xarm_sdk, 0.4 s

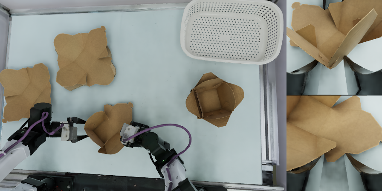R 240 -27 19, 35 84 -41, 92 -38 -1, 41. L 238 122 59, 0 -91 -42, -100 -3 5, 42. Camera 295 -193 872, 10 13 -99, 2 -99 -13
right.set_servo_cartesian([239.5, -27.3, 18.7, -179.3, -65.7, 66.9])
right.set_gripper_position(400)
left.set_servo_cartesian([237.5, 121.6, 59.0, 173.1, -64.8, -82.3])
left.set_gripper_position(405)

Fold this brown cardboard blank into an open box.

right.set_servo_cartesian([225.4, -43.1, 26.5, -180.9, -70.0, 77.4])
right.set_gripper_position(555)
left.set_servo_cartesian([229.4, 135.9, 58.4, 176.0, -64.9, -86.0])
left.set_gripper_position(386)
